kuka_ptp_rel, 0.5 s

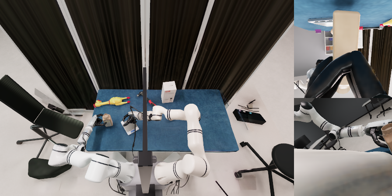R joints 84 -87 30 -82 71 24 -67, 337 173 211, -45 89 -6, 75 34 -56, 41, tips -30 95 117, -47 128 135, -39 76 79, -52 77 65, -65 78 52. L joints -20 -78 -11 -71 87 53 -54, 412 335 104, 30 -94 -16, 95 30 1, 40, tips 20 92 120, 42 125 141, 35 76 81, 48 79 68, 64 75 59. Camera -161 2 1246, 57 1 -82, 2 -100 1

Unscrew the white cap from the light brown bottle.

R: PTP_REL {A1 -2.43, A2 -1.11, A3 1.31, A4 -0.25, A5 5.41, A6 0.72, A7 3.10}
R: GRIP(0.0)
L: PTP_REL {A1 2.71, A2 -2.37, A3 -2.10, A4 -3.45, A5 -5.72, A6 0.39, A7 8.19}
L: GRIP(0.0)
